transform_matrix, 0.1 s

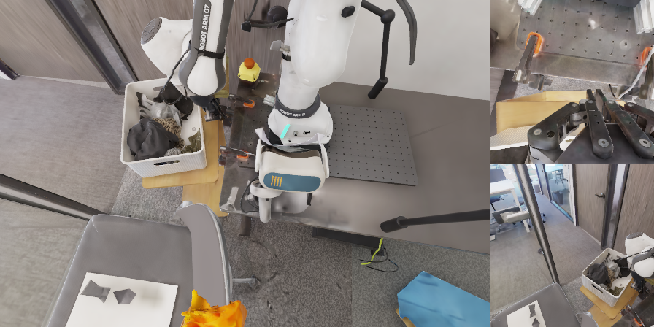R 231 42 275, -35 -7 -93, -19 98 -1, 10. Camera 72 482 935, 7 -39 -92, -99 -17 0
matrix: -0.917 -0.188 -0.351 0.231 -0.173 0.982 -0.074 0.042 0.359 -0.007 -0.933 0.275; gripper: 0.010

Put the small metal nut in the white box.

matrix: -0.915 -0.237 -0.326 0.268 -0.226 0.971 -0.073 0.023 0.334 0.007 -0.942 0.274; gripper: 0.000
